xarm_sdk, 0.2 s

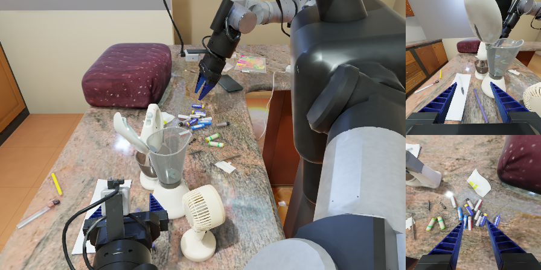R 352 -303 106, 45 21 -87, 44 -90 0, 53. L 379 216 129, 36 -92 -14, -93 -36 -2, 83. Camera 146 585 588, 17 -79 -59, -98 -21 0
right.set_servo_cartesian([351.7, -303.5, 106.1, 179.7, -29.7, 26.1])
right.set_gripper_position(437)
left.set_servo_cartesian([378.7, 216.2, 129.2, -170.1, -81.9, -78.6])
left.set_gripper_position(686)

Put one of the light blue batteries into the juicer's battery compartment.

right.set_servo_cartesian([339.1, -284.5, 91.7, 179.9, -26.6, 27.0])
right.set_gripper_position(349)
left.set_servo_cartesian([365.7, 211.3, 122.2, -178.6, -75.6, -79.3])
left.set_gripper_position(659)
